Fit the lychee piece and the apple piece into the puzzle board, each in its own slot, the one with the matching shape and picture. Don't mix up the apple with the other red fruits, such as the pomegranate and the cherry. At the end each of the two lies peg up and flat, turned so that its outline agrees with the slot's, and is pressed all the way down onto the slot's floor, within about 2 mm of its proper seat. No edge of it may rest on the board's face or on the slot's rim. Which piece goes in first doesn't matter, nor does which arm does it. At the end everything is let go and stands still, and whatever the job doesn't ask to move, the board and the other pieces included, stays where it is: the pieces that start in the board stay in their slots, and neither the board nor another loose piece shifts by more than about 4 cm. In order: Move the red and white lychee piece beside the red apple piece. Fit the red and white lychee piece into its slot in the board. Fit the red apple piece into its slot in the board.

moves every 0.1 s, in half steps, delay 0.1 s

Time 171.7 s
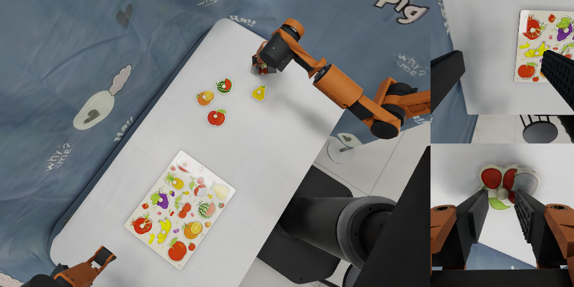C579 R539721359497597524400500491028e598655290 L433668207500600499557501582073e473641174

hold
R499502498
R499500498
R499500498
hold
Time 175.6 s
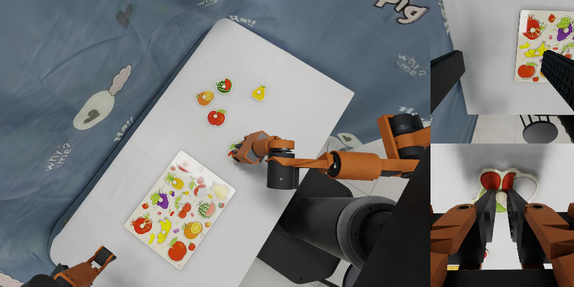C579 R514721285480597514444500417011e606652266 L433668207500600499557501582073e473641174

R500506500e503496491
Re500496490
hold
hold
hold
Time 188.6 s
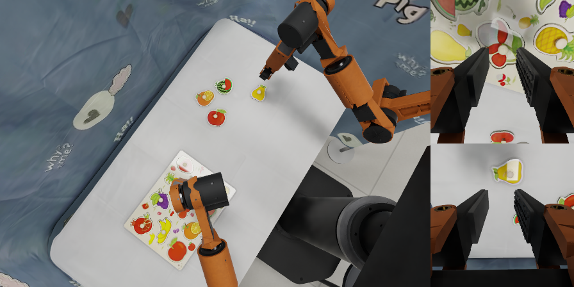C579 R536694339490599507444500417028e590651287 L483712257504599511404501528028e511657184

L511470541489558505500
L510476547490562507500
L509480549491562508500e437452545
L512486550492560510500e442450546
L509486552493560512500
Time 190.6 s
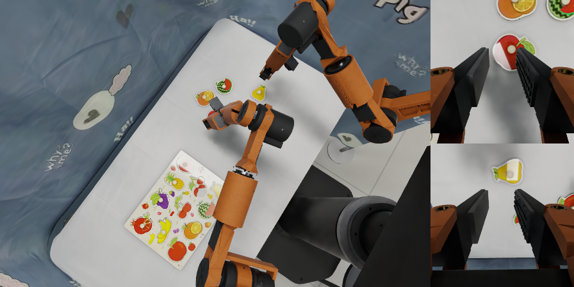C579 R536694339490599507444500417028e590651287 L498706310484594529588501547028e499637211

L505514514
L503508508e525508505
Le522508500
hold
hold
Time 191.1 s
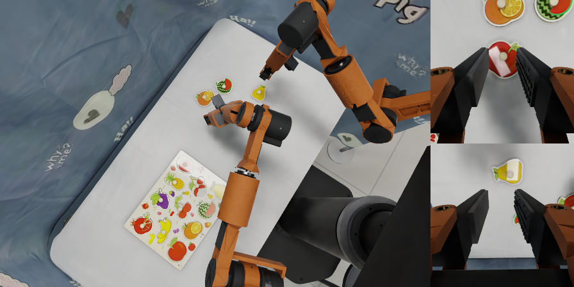C579 R536694339490599507444500417028e590651287 L498708312484594530589500546028e502639211

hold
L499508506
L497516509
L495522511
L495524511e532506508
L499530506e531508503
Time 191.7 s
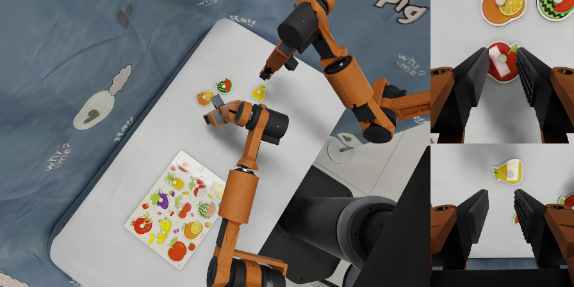C579 R536694339490599507444500417028e590651287 L496712314484594530589501546028e503639212

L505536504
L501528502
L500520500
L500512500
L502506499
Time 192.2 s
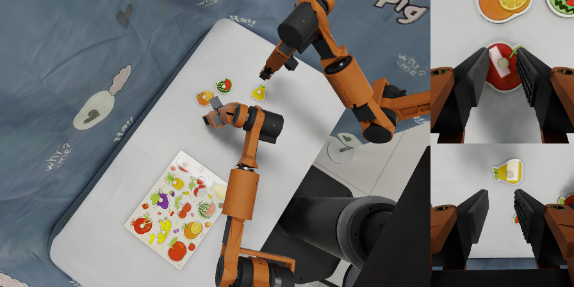C579 R536694339490599507444500417028e590651287 L497719314484594530589500546028e507639212

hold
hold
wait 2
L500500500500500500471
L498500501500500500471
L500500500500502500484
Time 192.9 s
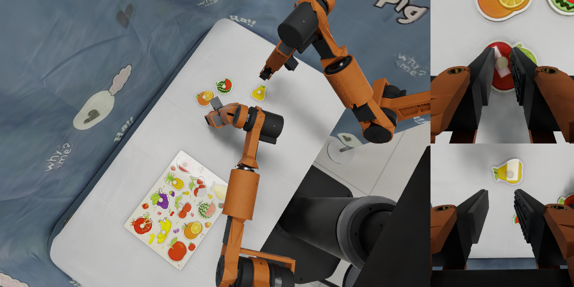C579 R536694339490599507444500417028e590651287 L497720314484594530589500546011e507640212

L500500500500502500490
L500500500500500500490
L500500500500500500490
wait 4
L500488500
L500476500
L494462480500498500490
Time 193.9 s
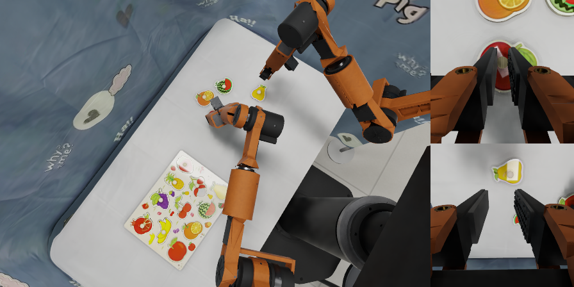C579 R536694339490599507444500417028e590651287 L498718314484594530589500546011e507641210

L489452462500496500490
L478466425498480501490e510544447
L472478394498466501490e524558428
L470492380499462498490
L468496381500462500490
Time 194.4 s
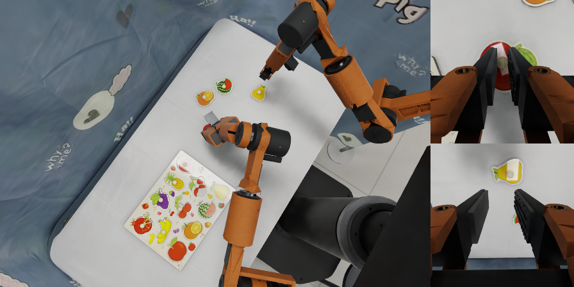C579 R536694339490599507444500417028e590651287 L492708293478594526577500564011e508650197

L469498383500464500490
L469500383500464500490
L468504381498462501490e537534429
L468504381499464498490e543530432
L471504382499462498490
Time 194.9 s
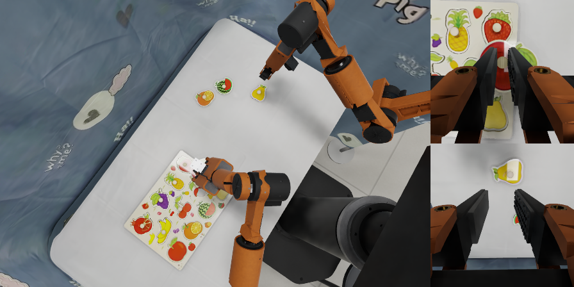C579 R536694339490599507444500417028e590651287 L483707262470594517550500587011e514660177

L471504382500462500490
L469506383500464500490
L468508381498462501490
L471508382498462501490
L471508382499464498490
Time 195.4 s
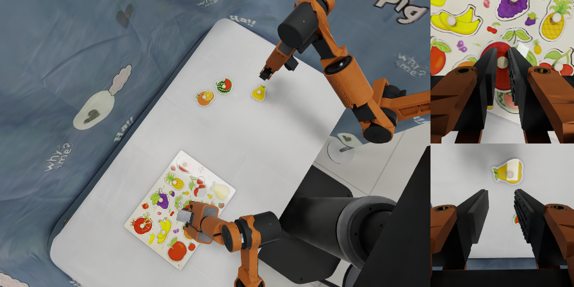C579 R536694339490599507444500417028e590651287 L474709230466594505515500599011e521664160

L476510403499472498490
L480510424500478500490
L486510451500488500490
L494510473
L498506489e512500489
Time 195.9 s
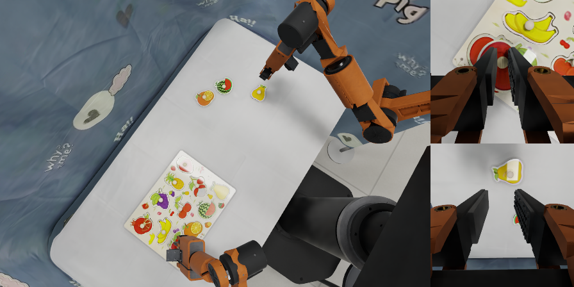C579 R536694339490599507444500417028e590651287 L469711212465594499498501600011e525665149

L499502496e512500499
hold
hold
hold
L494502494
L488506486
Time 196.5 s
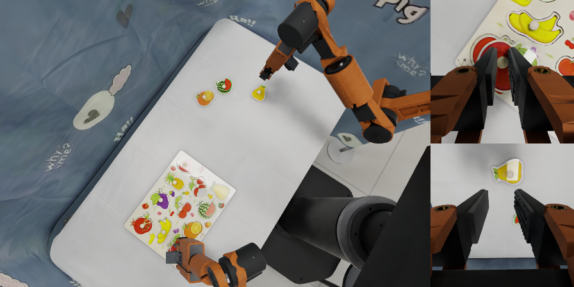C579 R536694339490599507444500417028e590651287 L469711211466594499498501600011e525665147

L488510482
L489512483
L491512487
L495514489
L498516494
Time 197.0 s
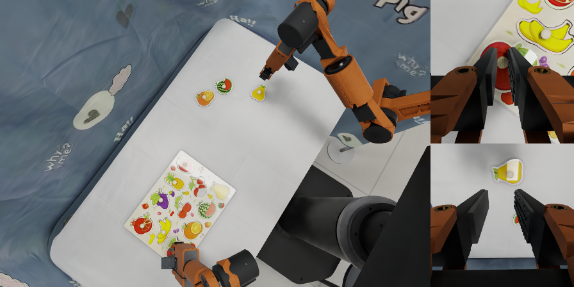C579 R536694339490599507444500417028e590651287 L466714207465594499498500600011e525665144

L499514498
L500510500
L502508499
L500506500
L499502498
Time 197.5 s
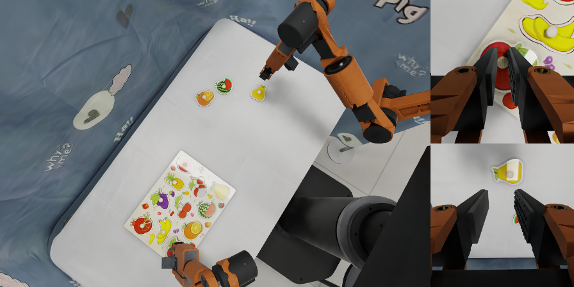C579 R536694339490599507444500417028e590651287 L466717207465594499498500600011e525665142

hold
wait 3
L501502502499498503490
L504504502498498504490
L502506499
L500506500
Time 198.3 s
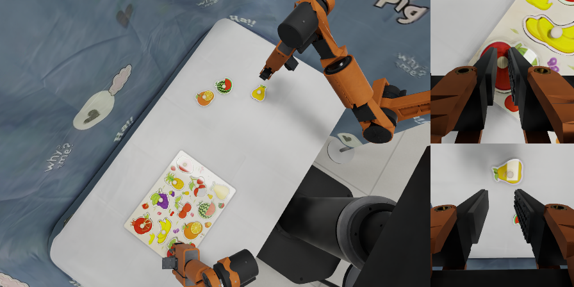C579 R536694339490599507444500417028e590651287 L466718206464593497497502600011e526665142

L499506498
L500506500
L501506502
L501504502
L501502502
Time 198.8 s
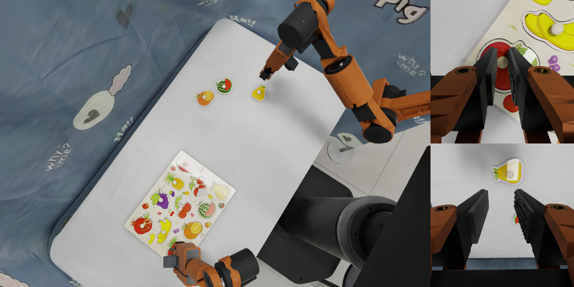C579 R536694339490599507444500417028e590651287 L466719207464593498498501600011e526665142

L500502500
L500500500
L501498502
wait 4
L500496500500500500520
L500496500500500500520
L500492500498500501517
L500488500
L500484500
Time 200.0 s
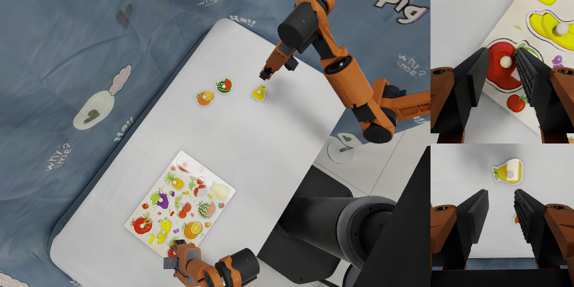C579 R536694339490599507444500417028e590651287 L466718206464593496497503600028e527665144

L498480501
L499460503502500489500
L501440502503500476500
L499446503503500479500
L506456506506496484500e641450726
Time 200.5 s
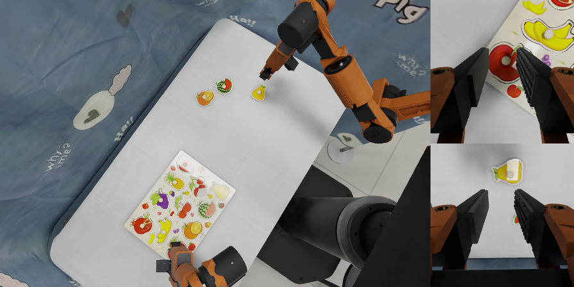C579 R536694339490599507444500417028e590651287 L465707206475597497500504600028e530664158

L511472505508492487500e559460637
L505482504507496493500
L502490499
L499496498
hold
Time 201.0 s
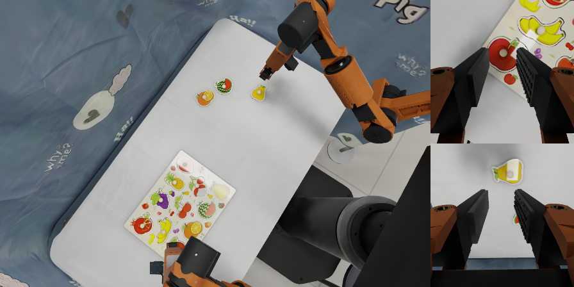C579 R536694339490599507444500417028e590651287 L467703207483598497497503600028e543659182

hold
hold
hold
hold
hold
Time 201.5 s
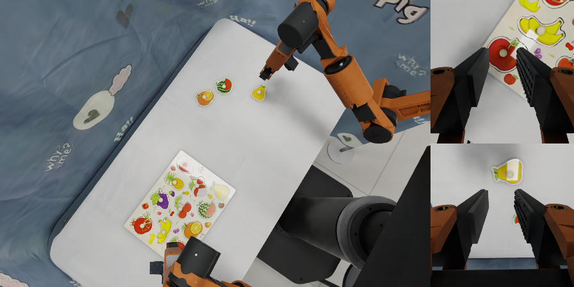C579 R536694339490599507444500417028e590651287 L467703207483598497497503600028e543659182

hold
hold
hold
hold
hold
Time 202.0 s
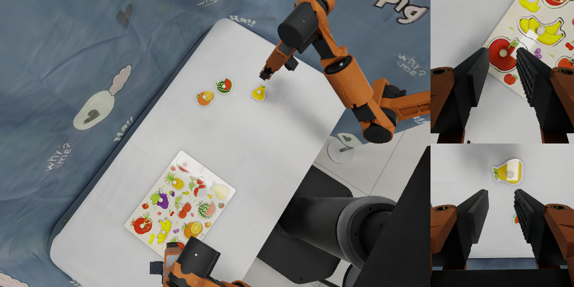C579 R536694339490599507444500417028e590651287 L467703207483598497497503600028e543659182

hold
hold
hold
hold
hold
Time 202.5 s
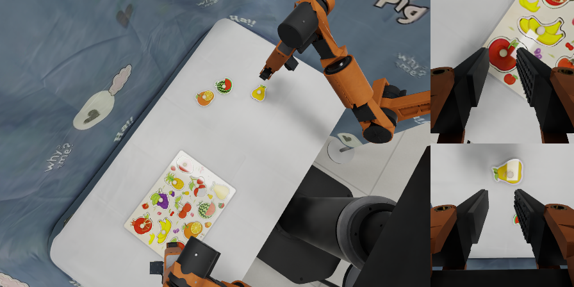C579 R536694339490599507444500417028e590651287 L467703207483598497497503600028e543659182

done
